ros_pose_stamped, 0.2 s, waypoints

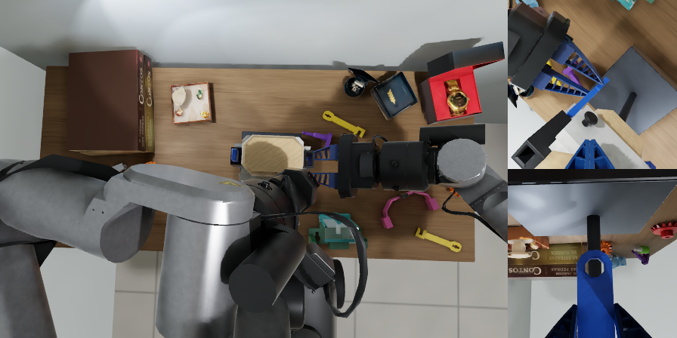R 343 -71 142, 3 87 -50, -100 3 -1, 25. L 290 -29 318, 15 -32 -93, -61 71 -35, 0. Camera 292 5 858, 6 4 -100, 1 -100 -4
right_pose: {position: {x: 0.3432, y: -0.0715, z: 0.1423}, orientation: {x: -0.602, y: 0.620, z: 0.347, w: 0.363}}
right_gripper: {position: 0.0246}
left_pose: {position: {x: 0.2899, y: -0.0294, z: 0.3180}, orientation: {x: -0.333, y: 0.925, z: -0.182, w: 0.017}}
left_gripper: {position: 0.0000}

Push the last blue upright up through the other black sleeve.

right_pose: {position: {x: 0.3443, y: -0.0719, z: 0.1421}, orientation: {x: -0.602, y: 0.621, z: 0.348, w: 0.362}}
right_gripper: {position: 0.0113}
left_pose: {position: {x: 0.3056, y: -0.0389, z: 0.3303}, orientation: {x: -0.173, y: 0.962, z: -0.161, w: 0.134}}
